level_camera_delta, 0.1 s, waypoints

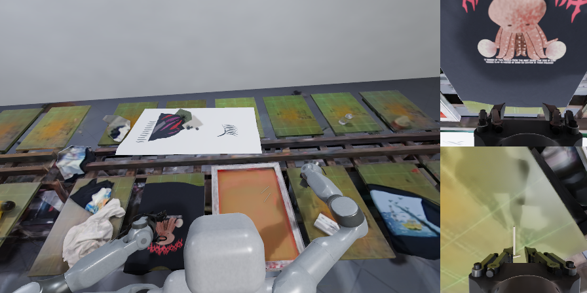R 526 1137 805, 29 85 44, -82 -2 57, 21. L -356 1027 539, -4 71 71, -100 0 -5, 63. Camera 1176, -2 71 70, 100 3 0

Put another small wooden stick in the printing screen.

R506510500499500499501 L500500500500501500501
